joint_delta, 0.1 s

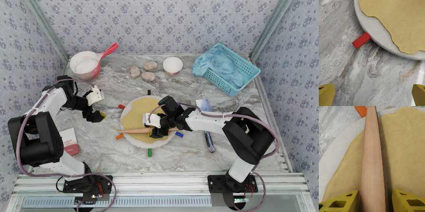R joints 46 101 53 -6 -29 -37, 228 45 54, 2 70 -71, 100 2 4, 33. L joints 11 93 63 -53 39 80, 317 270 100, 22 -59 -78, -93 -36 1, 80. Camera -113 -3 857, 50 0 -86, 0 -100 -1

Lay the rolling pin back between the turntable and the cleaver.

R455559576456474449499 L500500500500500500501
